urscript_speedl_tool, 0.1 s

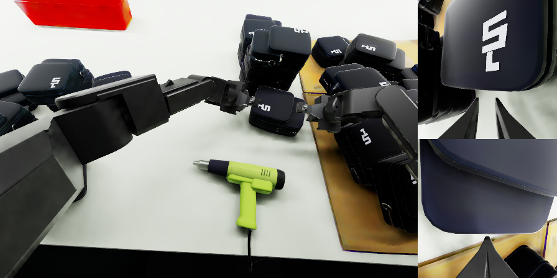R 340 505 362, -12 91 39, 14 -38 92, 0. L 133 503 438, 70 64 32, -25 64 -73, 20. Base. Camera 546, 0 87 50, 100 0 0

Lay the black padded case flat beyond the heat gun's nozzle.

speedl(in_tool([0.059, 0.011, 0.017, -0.01, -0.02, -0.02]), a=5) # right
rq_move(255) # right
speedl(in_tool([0.039, 0.001, 0.026, 0.00, -0.01, 0.03]), a=5) # left
rq_move(205) # left
set_base([0.000, 0.000, 0.00])
